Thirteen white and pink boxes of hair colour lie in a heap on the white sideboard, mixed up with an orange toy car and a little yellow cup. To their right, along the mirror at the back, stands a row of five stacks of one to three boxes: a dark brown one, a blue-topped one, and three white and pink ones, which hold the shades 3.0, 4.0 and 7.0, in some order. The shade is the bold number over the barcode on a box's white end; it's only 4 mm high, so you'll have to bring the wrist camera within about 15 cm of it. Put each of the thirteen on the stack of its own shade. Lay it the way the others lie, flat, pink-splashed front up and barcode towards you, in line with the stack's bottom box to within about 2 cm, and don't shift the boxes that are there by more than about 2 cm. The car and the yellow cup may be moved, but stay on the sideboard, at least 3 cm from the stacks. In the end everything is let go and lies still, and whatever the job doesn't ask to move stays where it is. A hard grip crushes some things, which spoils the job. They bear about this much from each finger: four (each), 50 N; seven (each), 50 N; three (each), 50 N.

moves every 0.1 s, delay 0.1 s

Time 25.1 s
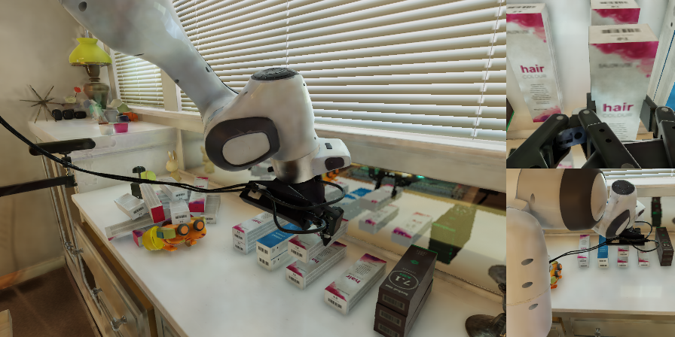C517 R529581383528592526432500574044e422460328

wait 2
R500504501499501500490
R501509502498502499490
R502517502497504498490
R502523503497505498490
R501523502497504498490
R501520500497503499490
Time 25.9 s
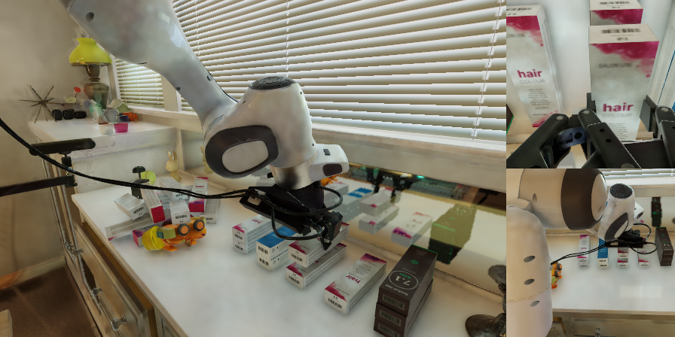C517 R529586384530592524434502575044e423462330

R502511498497502499490
R502504498
R502500499
R502499499
R501499499499501500523
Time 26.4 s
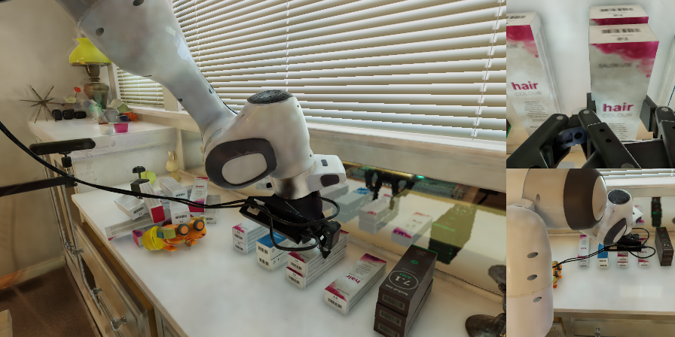C517 R530589384531592523435502576044e425463332

R501499499498501500523
R500500499499501500523
R499501499499501500517
R497497498499500501507
R495493497
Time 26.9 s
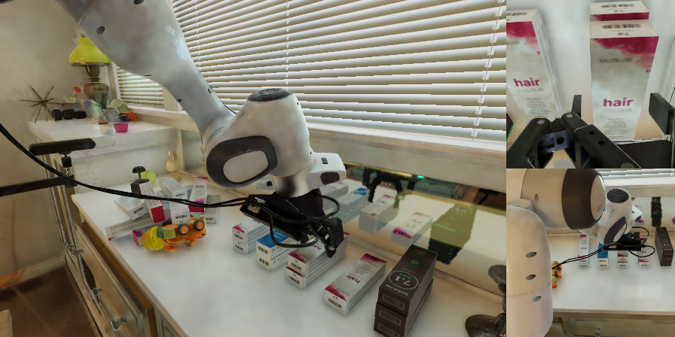C517 R530588384532592522436504576067e424463332

R490481494
R485468493
R469462501501504504500
R453460509502508508500
R434468524503515514500
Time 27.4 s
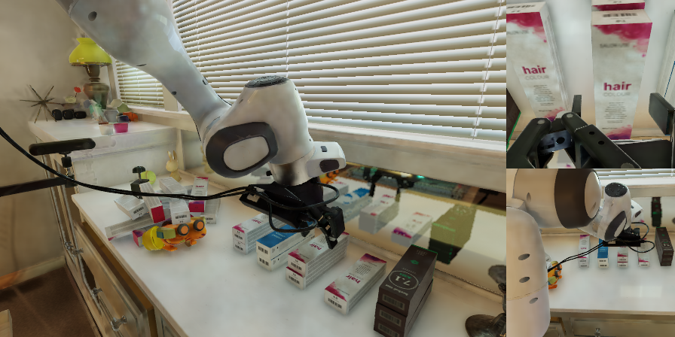C517 R528581385532592520439504579067e419460332

R423476534504520518500
R420483539504526522500
R422488539504530524500
R428490536504533525500
R434490534504534526500
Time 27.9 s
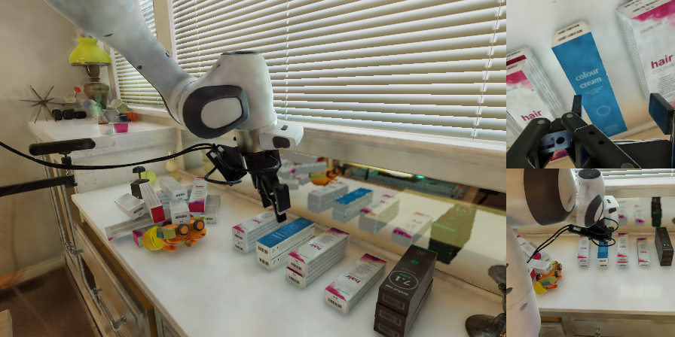C517 R502575402515597518468487594067e409455332

R438489535505535527500
R440489537506536528500
R440488540506536529500
R439488542506536529500
R438488544507536529500
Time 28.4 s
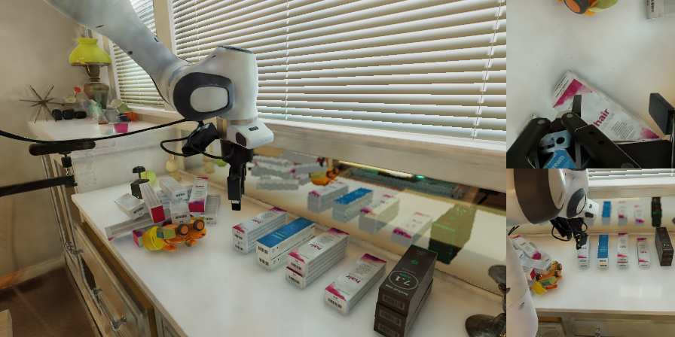C517 R484572414495598521514480597067e406454334

R437489545507536529500
R435489547506535528500
R433488547506535528500
R431488549506533527500
R428488549506531526500
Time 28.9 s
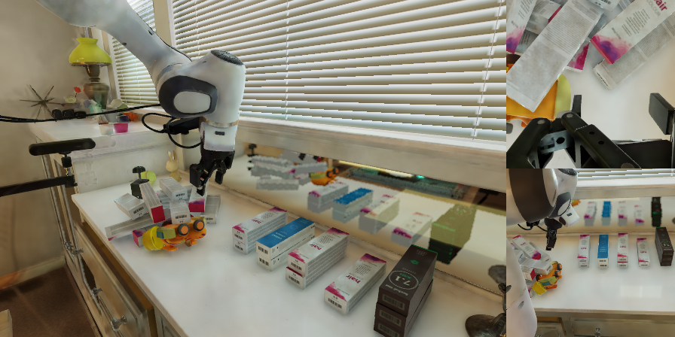C517 R463569433477591535562486577067e403454336

R434489543505525521500
R441490537504521516500
R456491526503515511500
R467491517503510507500
R480492507503506505500
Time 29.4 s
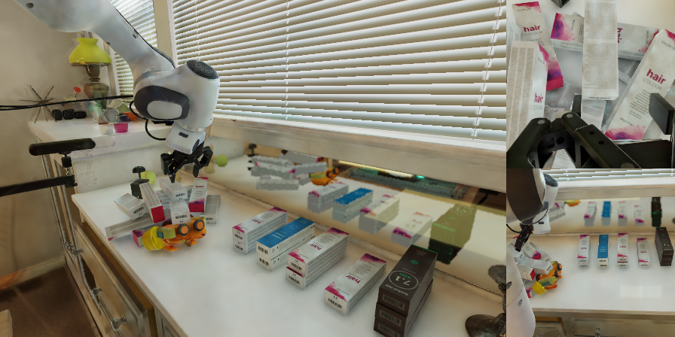C517 R443568449470584545582499557067e400454338

R488493501503504503500
R492493497503503503500
R493493496502502502500
R492493496502502502500
R492493496502502502500
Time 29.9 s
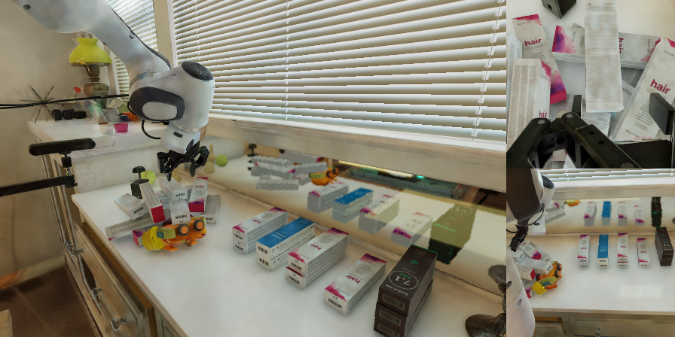C517 R440567451469583546584501554067e399454338

R493494497502501502500
R495495497
R498497498
hold
hold
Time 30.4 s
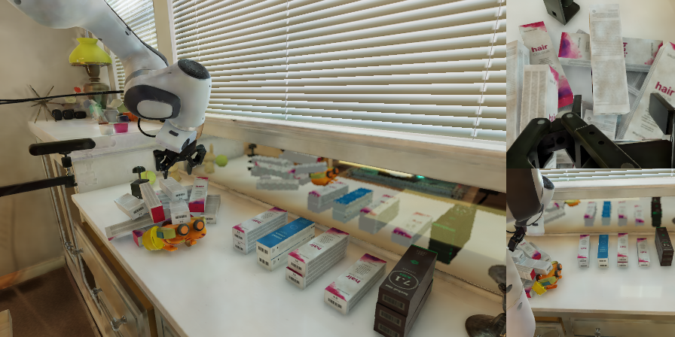C517 R438565450469582548585501553067e398453336

hold
R500502501
R500502502
R500502502
R501501501
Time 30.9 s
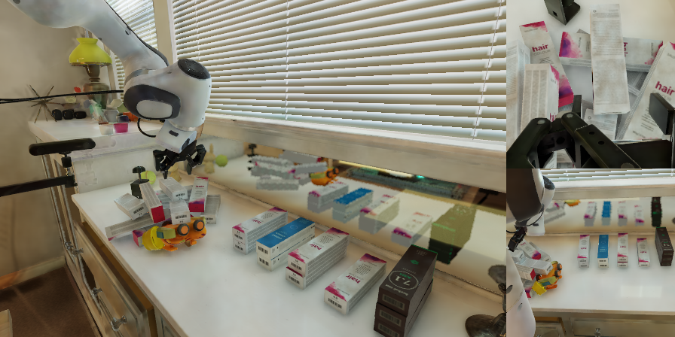C517 R438565450469582548585501553067e398452336

R501501501
R501501501
R501501501
R501501501
R501501501
R501501501
R501501501
R501501501
hold
hold
R501500502
R501500502
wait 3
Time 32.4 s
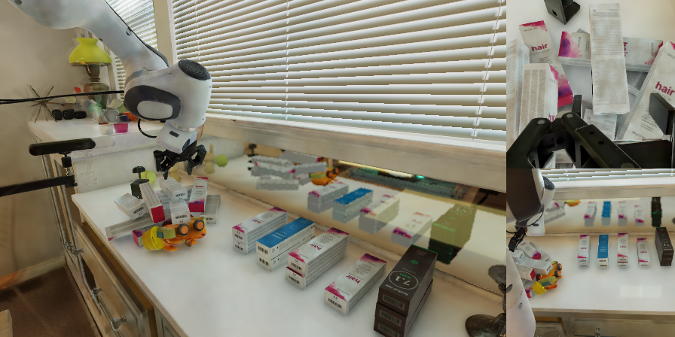C517 R439566450469582548584501554067e398453336

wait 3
R499502501
R498504503
R495512508
R493519513
R490526518
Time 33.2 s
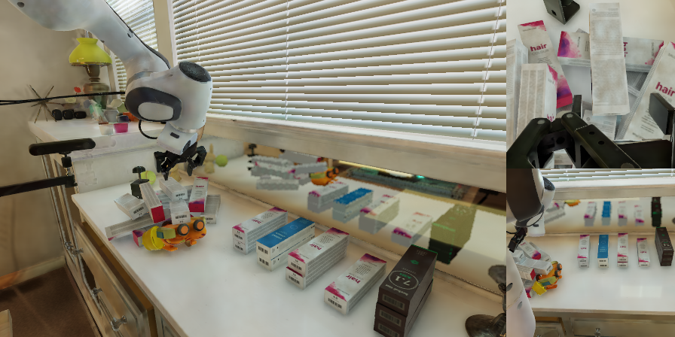C517 R438567451468582548584501554067e399454338

R488532522501500499500
R489531522
R490528520
R493522517
R495516515
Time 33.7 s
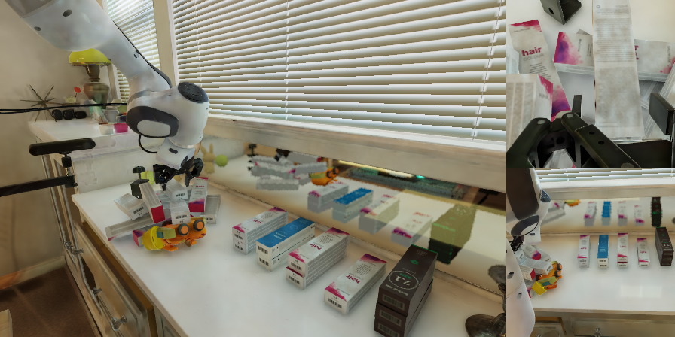C517 R434578457467581548584502554067e401458345

R496511512
R497508510
R498504507
R499502505
R499500503
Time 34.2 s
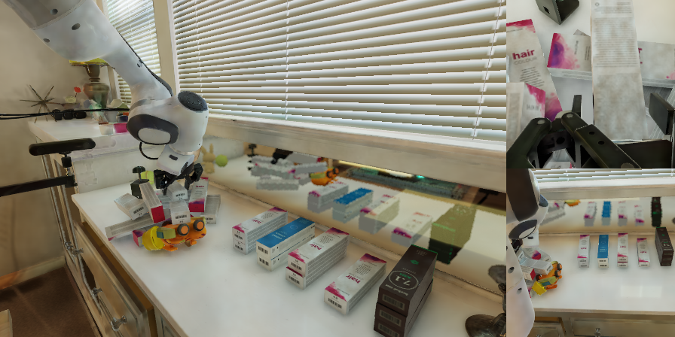C517 R433582460467581548584502554067e401460348

R499500503
R498500502
R498500502
R498500501
hold
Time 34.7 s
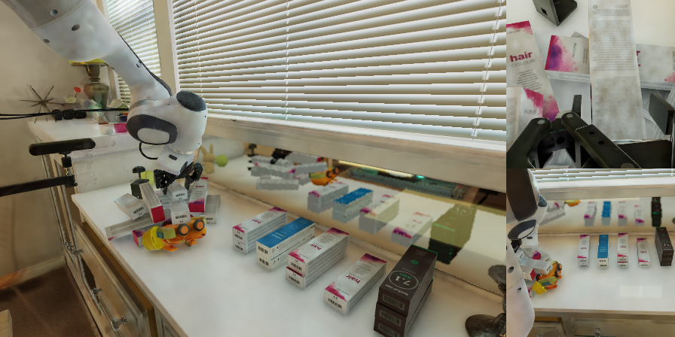C517 R433581461468581549584500554067e401461349

R500501499500501500460
R500501498500501500460
R500501498500500500460
R499501498499500500460
R499500498500500500460
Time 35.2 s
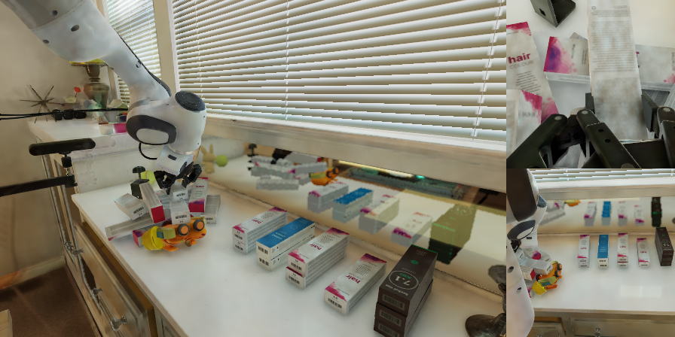C517 R433582461469581549585500553046e401461349

R499500498500500500460
R499500498500500500460
R499500498
R499500498
R499500498
R499500498
R499500498
R499500498
R499500498
R499500498
R499496498
R499491498
R500479498
R500468498
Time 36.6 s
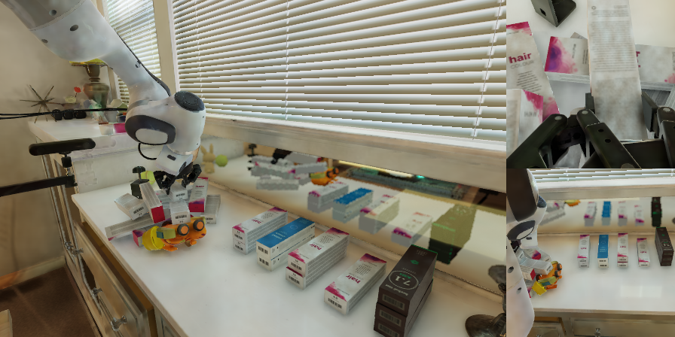C517 R433581460469581550585500553046e401460347

R505457492497500499490
R508450484494500499490
R509456481493500499490
R507464481493501500490
R504478486494501500490
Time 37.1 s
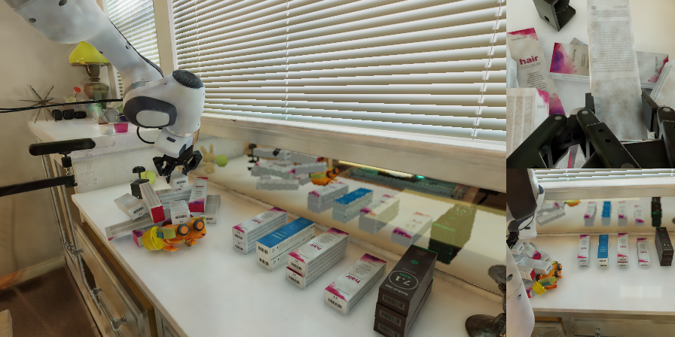C517 R436569457471584547585499553046e398456342

R501488491495501501490
R499493495496500501490
R500495497497500501490
R501494498
R502493499
